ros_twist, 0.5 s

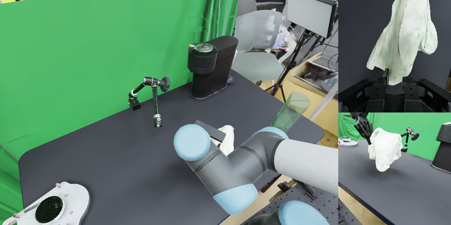R 296 72 161, 21 -40 -89, -88 -47 0, 21. Camera 57 334 748, 60 -32 -73, -47 -88 0

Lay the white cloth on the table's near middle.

twist: {linear: {x: -0.004, y: -0.003, z: -0.081}, angular: {x: 0.00, y: 0.00, z: -0.02}}
gripper: {position: 0.005}
